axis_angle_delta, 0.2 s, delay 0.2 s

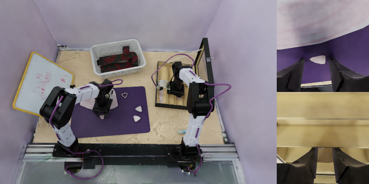R 370 -305 40, -2 -1 -100, 100 -6 -2, 26. L 218 173 15, -2 -1 -100, -17 -99 1, 44. Camera -158 -18 990, 49 -2 -87, 3 -100 4

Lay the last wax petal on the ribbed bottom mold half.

right position: -0.1 -0.1 -0.1; rotation: 0.19 0.20 -0.96 0.5; gripper: 4.0
left position: 0.1 0.0 -0.4; rotation: 0.06 -0.98 0.19 0.3; gripper: 3.8
